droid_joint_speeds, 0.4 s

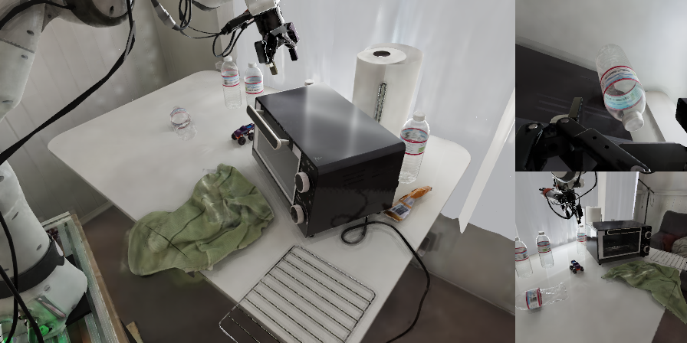R joints 18 41 1 -68 -21 113 107, 754 180 228, 18 -25 -95, 97 19 13, 87. Camera 159 -572 608, 41 67 -62, 82 -57 -7

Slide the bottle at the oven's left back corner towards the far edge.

[-0.05, 0.05, -0.03, 0.09, 0.06, -0.06, 0.12, 0.00]
